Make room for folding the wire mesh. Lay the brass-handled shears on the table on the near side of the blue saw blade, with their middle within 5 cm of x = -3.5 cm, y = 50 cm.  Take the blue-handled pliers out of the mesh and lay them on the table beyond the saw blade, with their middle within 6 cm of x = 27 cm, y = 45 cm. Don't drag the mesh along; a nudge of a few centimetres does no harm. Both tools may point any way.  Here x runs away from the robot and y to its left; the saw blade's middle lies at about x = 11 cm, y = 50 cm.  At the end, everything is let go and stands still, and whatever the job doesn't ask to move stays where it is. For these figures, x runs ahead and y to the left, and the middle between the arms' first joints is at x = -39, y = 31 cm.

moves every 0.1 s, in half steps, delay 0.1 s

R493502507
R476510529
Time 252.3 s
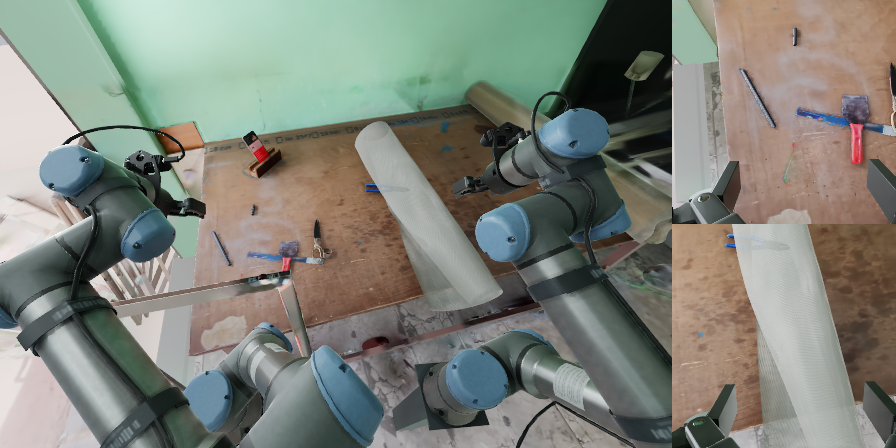C550 R585626379497587549600500506088 L400629365497588548600498510088

R445524563498498502500
R414542595496496501500
R383562617494494503500
R353582627492492503500
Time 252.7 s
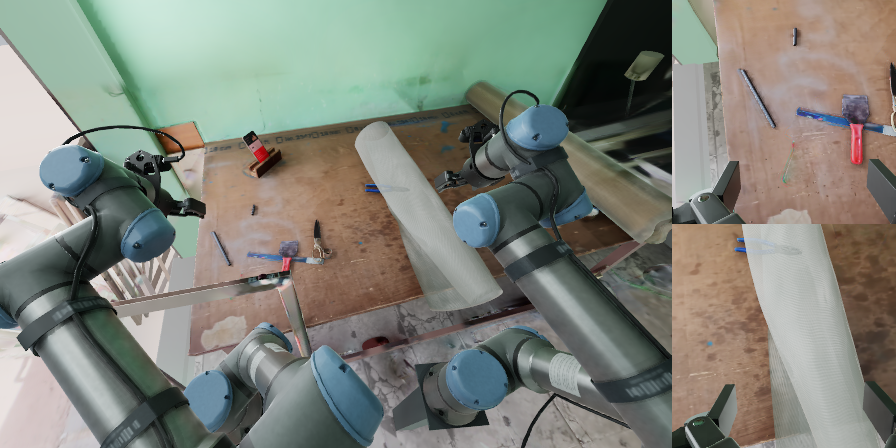C550 R575631390496588548600501508088 L400629365497588548600498510088

R326606632492492503500
R303628624492492501500
R289652610492492501500
R282670589492492501500
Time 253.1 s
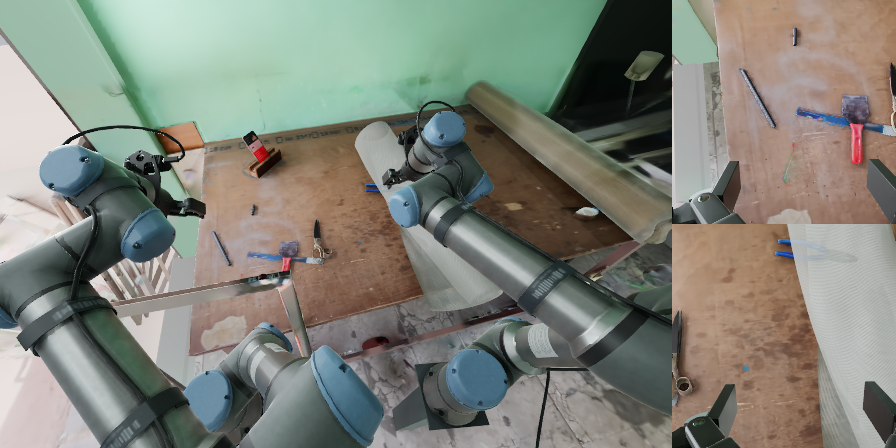C550 R543651413492590543599503512088 L400629365497588548600498510088

R281686565492492501500
R291694540492492499500
R306696518492492499500
R329688499494492499500
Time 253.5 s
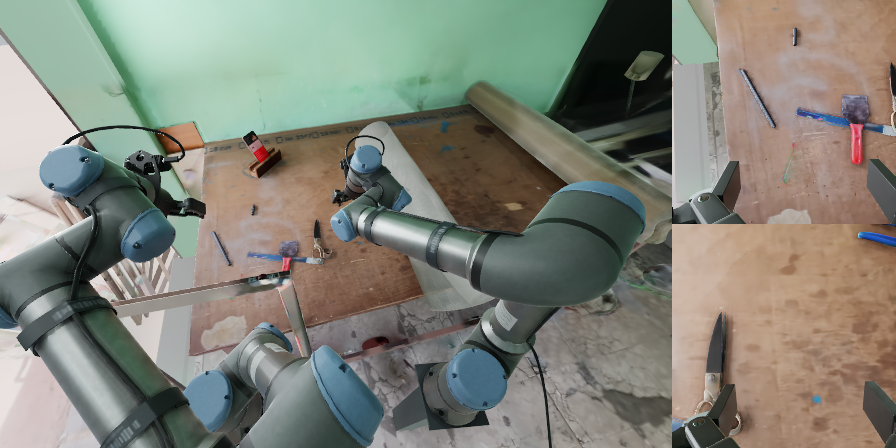C550 R505684424490592538598504517088 L400629365497588548600498510088

R353672484496494499500
R384646476496496497500
R416612476
R450568485498498500500
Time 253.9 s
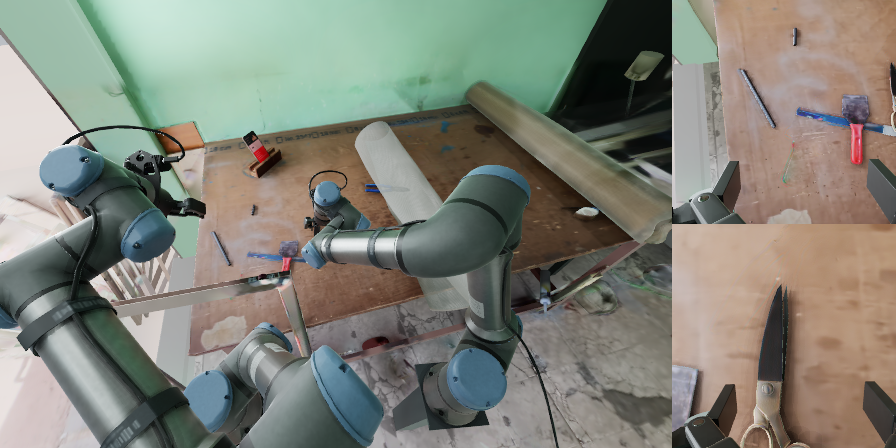C550 R480714421489593535598503521088 L400629365497588548600498510088

R479530493
R494508499
hold
hold
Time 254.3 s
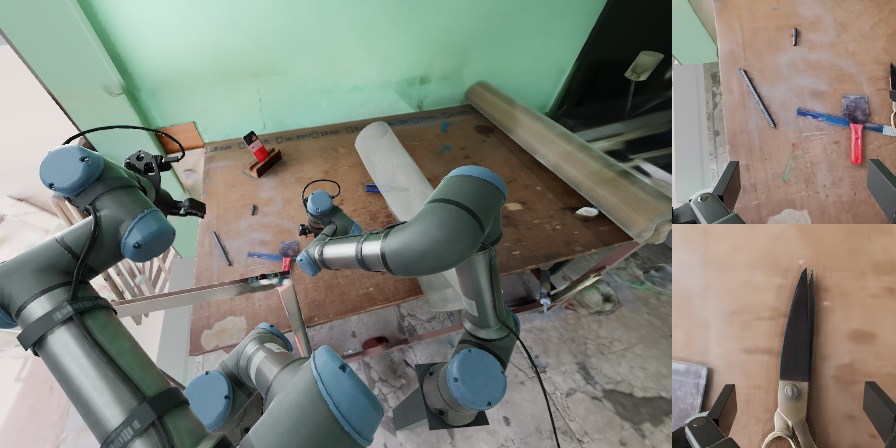C550 R475720420489593534598504521088 L400629365497588548600498510088

hold
R498514500500500500471
R498526498500500500471
R498534498500500500472
R498526498500500500488
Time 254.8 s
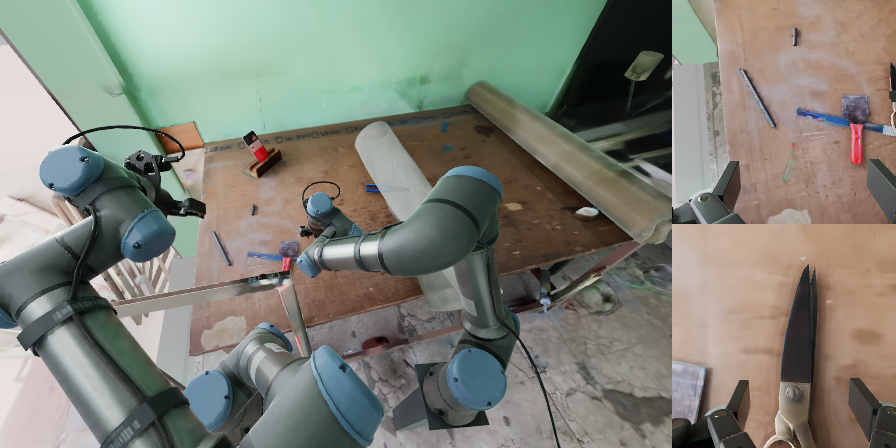C550 R475722420489593534598504521065 L400629365497588548600498510088

R498526498500500500493
R498528498500500500492
R500524498500500498492
R500512498500500500460
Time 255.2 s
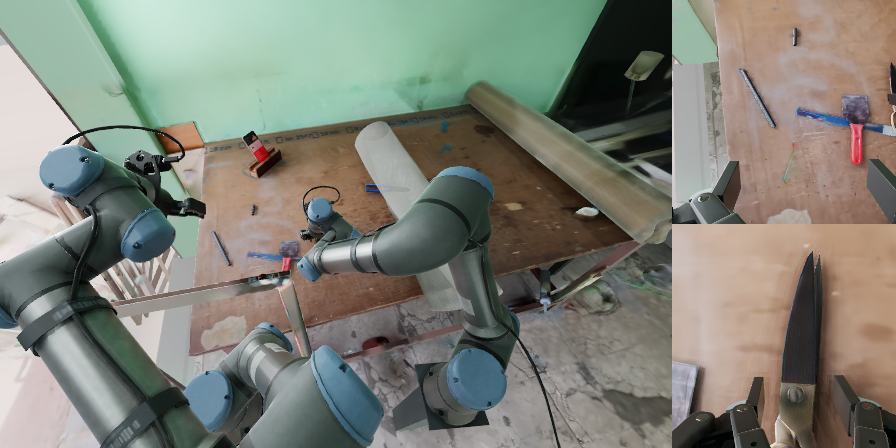C550 R475727420489593534598504522052 L400629365497588548600498510088

R500502498500500500460
R500502500500500500460
R502500500500500500465
R502500500500500500471
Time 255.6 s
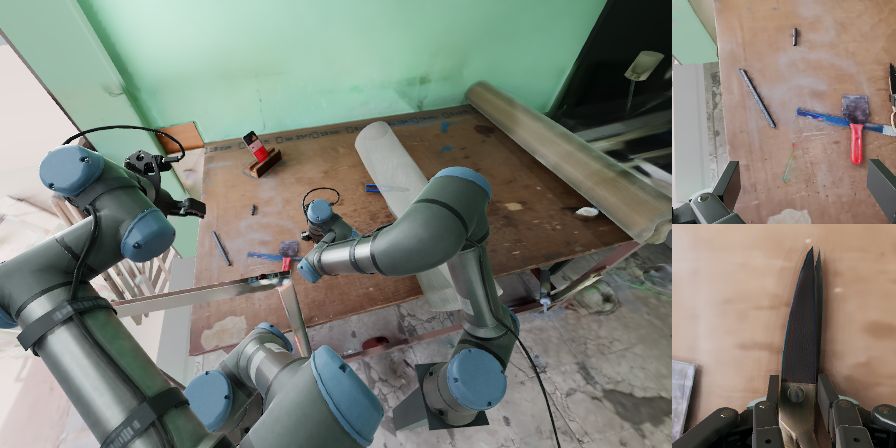C550 R475728420489593534598504522030 L400629365497588548600498510088

R500500500500500500471
R500500500500500500471
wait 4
R500486500
R500472500
R509448491500484500490
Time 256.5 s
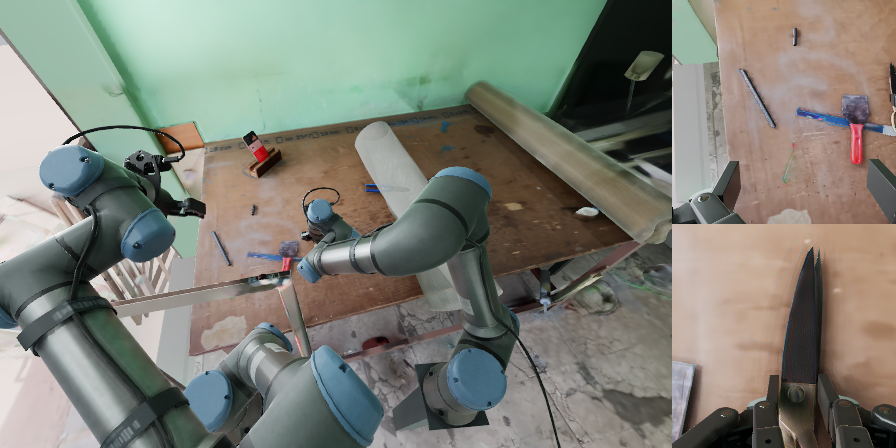C550 R475727419489593534598504522030 L400629365497588548600498510088

R517432482500468500490
R546422456500454500490
R565424438500454500490
R574424419500454500490
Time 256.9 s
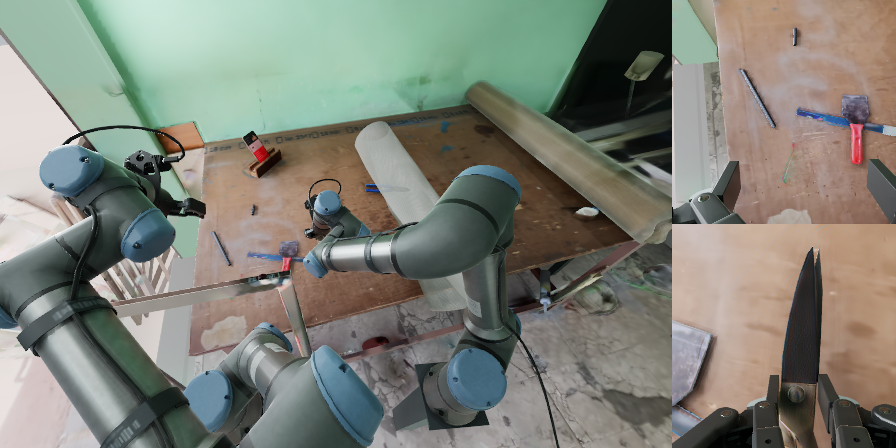C550 R480716414483594531591503540030 L400629365497588548600498510088

R564422414502454502490
R538450441500470502490
R515476476500488502490
hold
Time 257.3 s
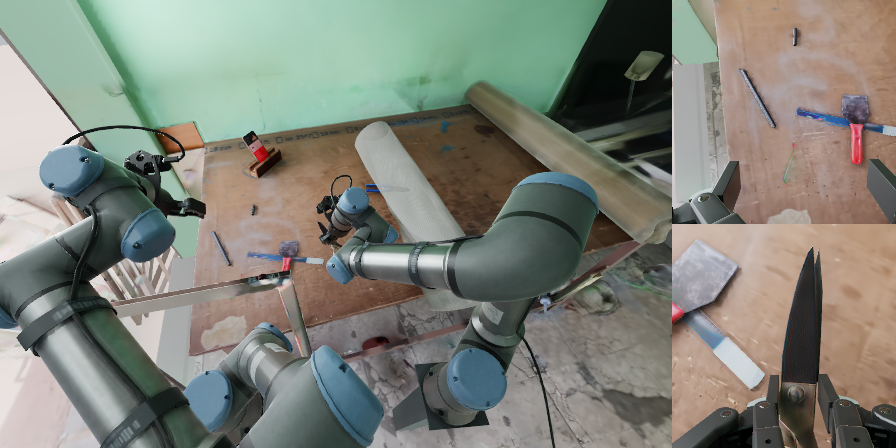C550 R490705402475593526579504561030 L400629365497588548600498510088

hold
hold
hold
R472506480502488500490
R405528424500460498490
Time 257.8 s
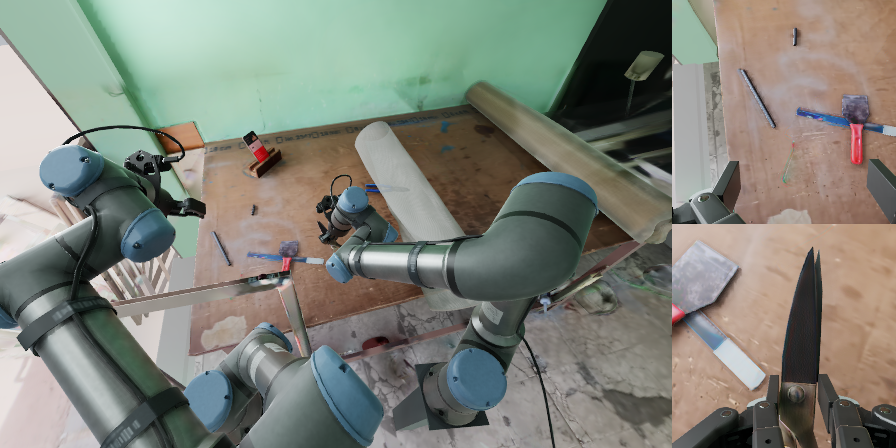C550 R490705402475593526579504561030 L400629365497588548600498510088

R331552346500426498490
R299570287500404500490
R372546347500436502490
R400540359500444500490
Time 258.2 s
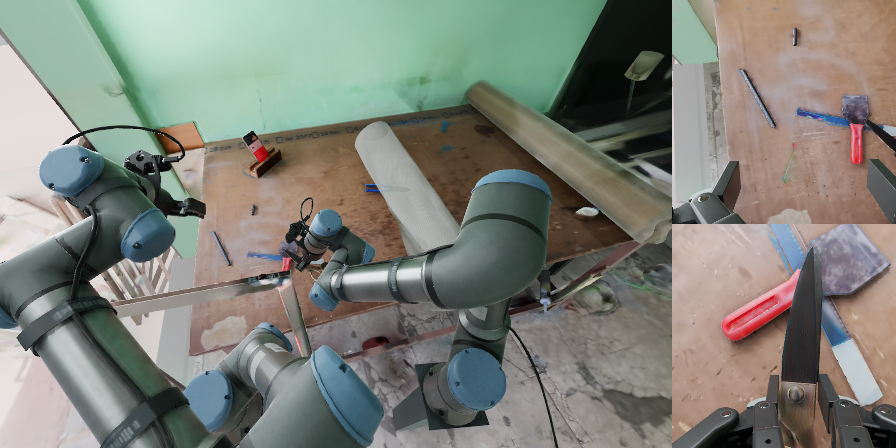C550 R463713376467593514547503588030 L400629365497588548600498510088

R437526398500462500490
R444522411500466500490
R489506476500490500490
R500500500
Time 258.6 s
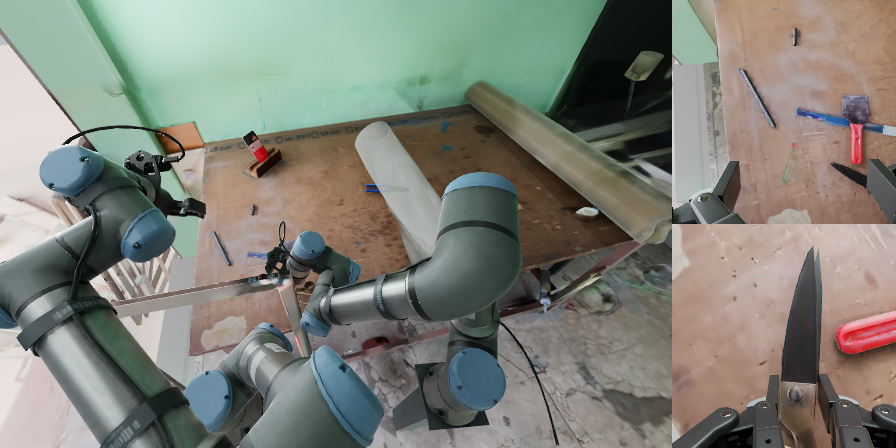C550 R451718359465593506526504597030 L400629365497588548600498510088

hold
hold
hold
R498520500
R498556500
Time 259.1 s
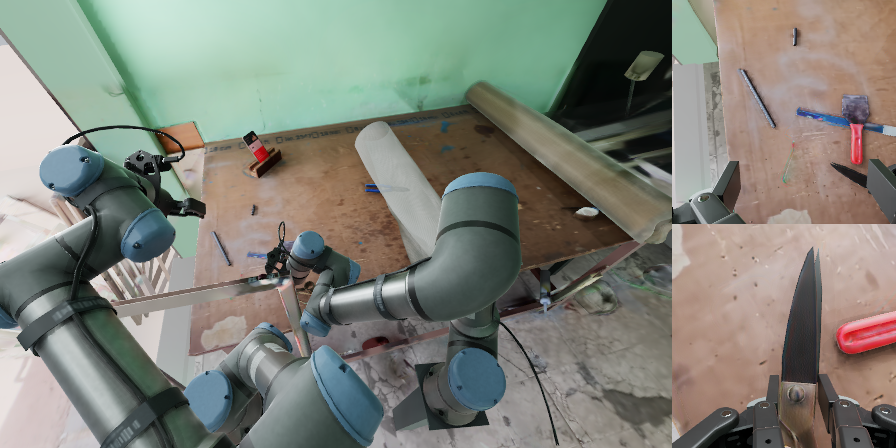C550 R451718359465593506525503597030 L400629365497588548600498510088

R500572500
R504550499
R502516498
hold
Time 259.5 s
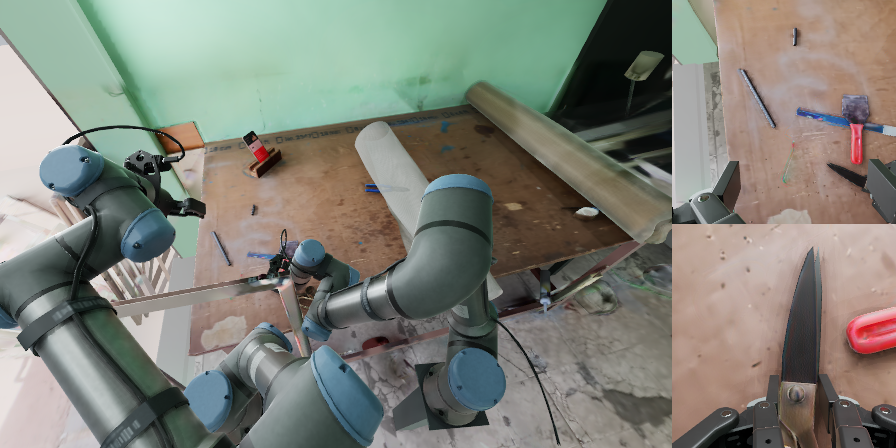C550 R451727359465593506525503597030 L400629365497588548600498510088

hold
hold
R500500500500500500521
R500500500500500500521
R500498500500500500521
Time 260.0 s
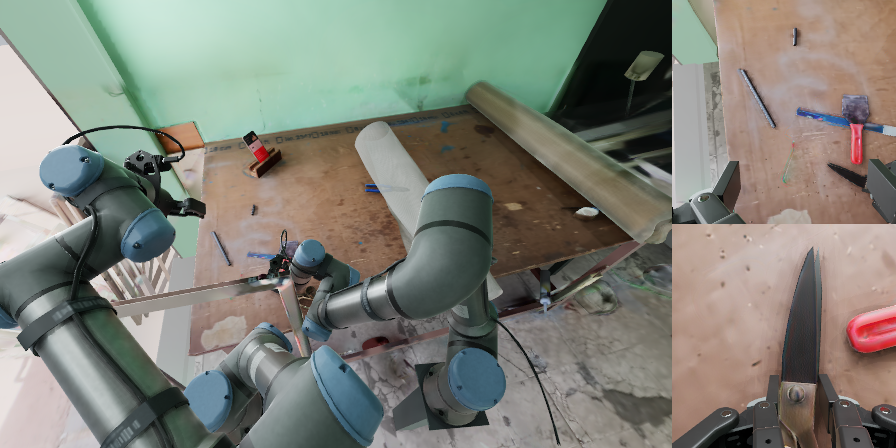C550 R451727359465593506525503597033 L400629365497588548600498510088

R500496500500500500515
R504474503
R507454505
R539434522500500502516
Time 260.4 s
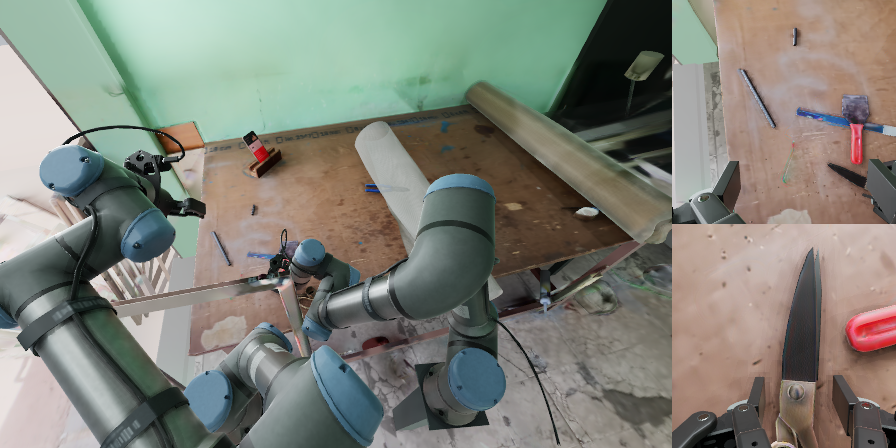C550 R452725359465594506525503597051 L400629365497588548600498510088

R568432536500500502516
R594430547500500500515
R596430548
R590436547
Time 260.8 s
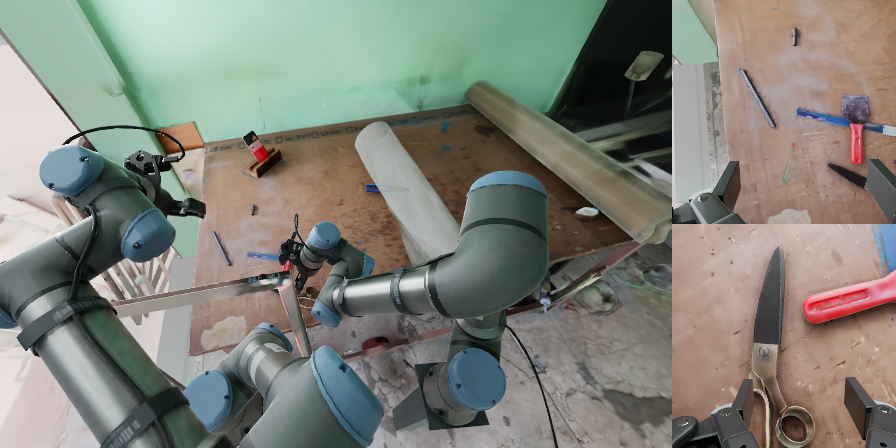C550 R464713365465593506525503597066 L400629365497588548600498510088

R583440546
R549466529
R520484513
hold
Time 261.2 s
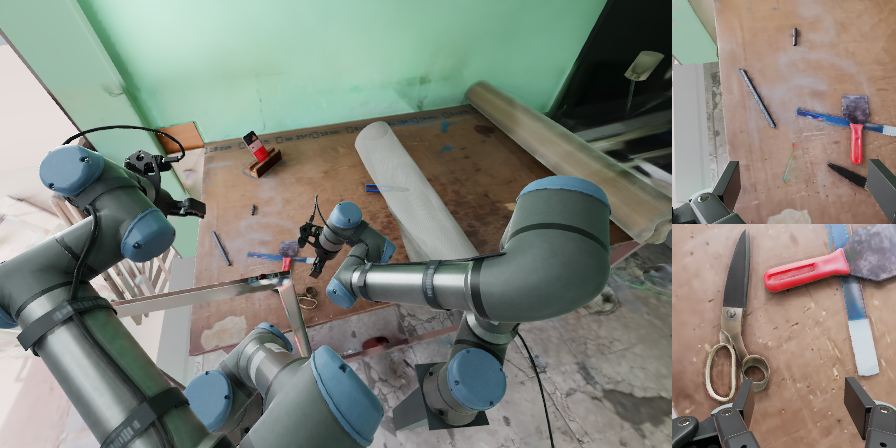C550 R476704372465593506525503597066 L400629365497588548600498510088

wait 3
R497498506
R493498523500500498500
R487496549503500494500
R483496576505500491500
R482496601506500489500
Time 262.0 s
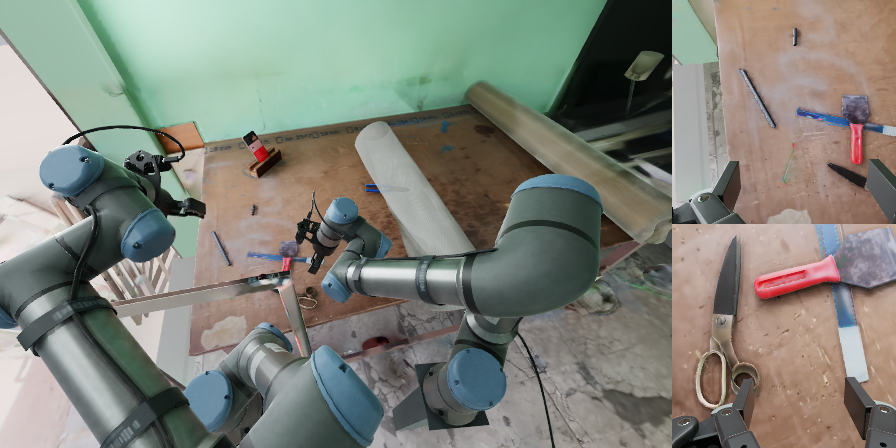C550 R474703377466594507525502597066 L400629365497588548600498510088

R483498625506498487500
R488500644506498485500
R496504661507496481500
R508508675507496481500
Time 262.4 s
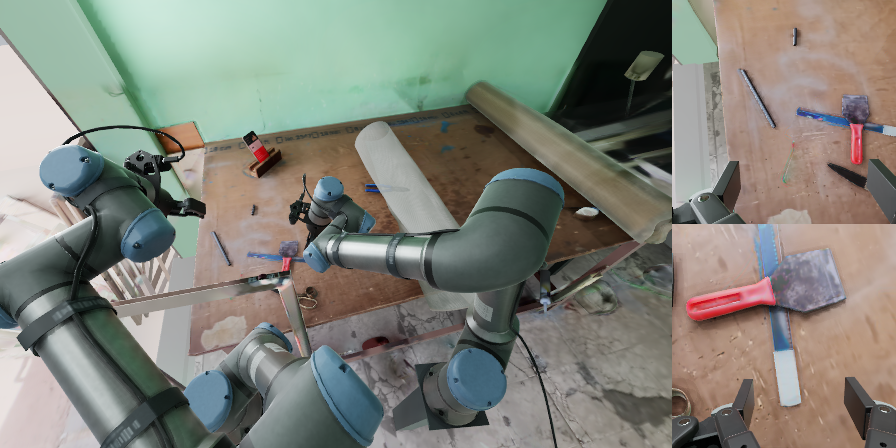C550 R471703400474596510524496597066 L400629365497588548600498510088

R521512685505496478500
R536516691503496478500
R552522691501494476500
R571528689499494476500
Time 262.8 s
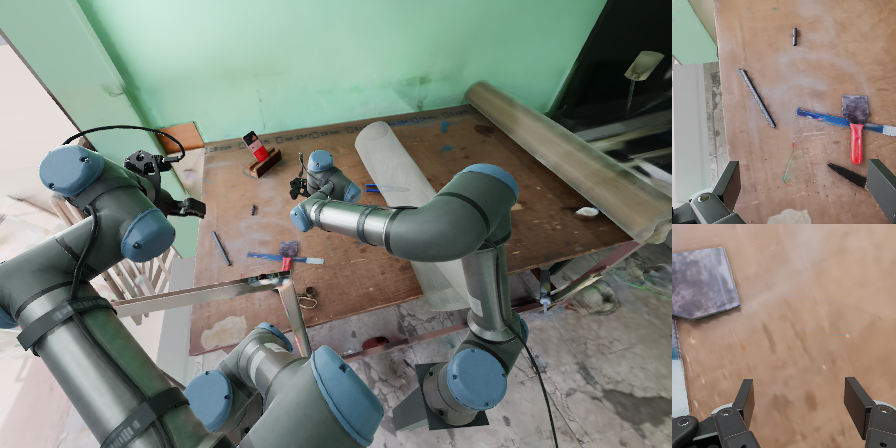C550 R475705433487598513521490597066 L400629365497588548600498510088

R586534681497494475500
R600536669495494477500
R610540654495492479500
R618540639495492479500
